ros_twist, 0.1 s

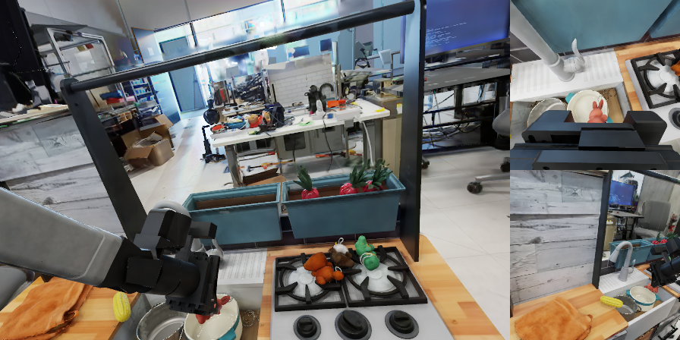R 520 -110 152, 58 -9 -81, -15 -99 0, 30. Camera 203 -352 573, 90 23 -38, 16 -97 -20

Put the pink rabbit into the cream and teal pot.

twist: {linear: {x: -0.003, y: 0.026, z: -0.012}, angular: {x: 0.02, y: 0.00, z: 0.17}}
gripper: {position: 0.000}
